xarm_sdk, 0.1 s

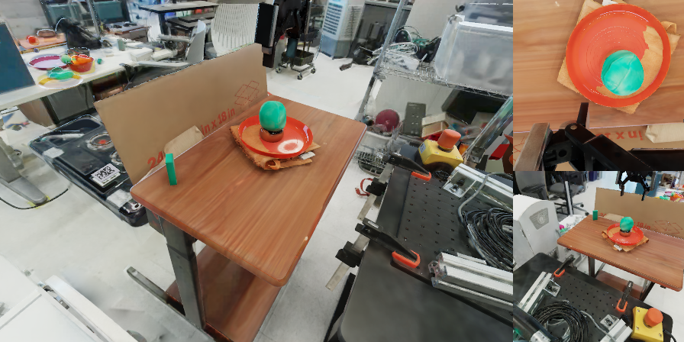R 629 21 208, 0 0 -100, -1 100 0, 87. Camera 374 491 366, 40 -65 -65, -82 -57 7
arm.set_servo_cartesian([629.4, 20.8, 208.2, -179.8, -0.1, -179.5])
arm.set_gripper_position(847)

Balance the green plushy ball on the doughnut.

finish()
